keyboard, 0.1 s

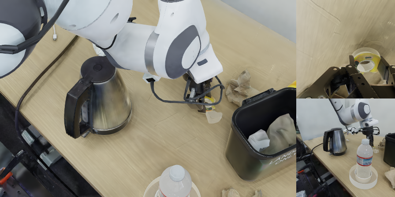R 148 763 529, 26 96 -8, 38 -3 92, 42. Camera 792, 0 82 58, 100 0 0

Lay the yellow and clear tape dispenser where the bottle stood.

> d1 f3 x39
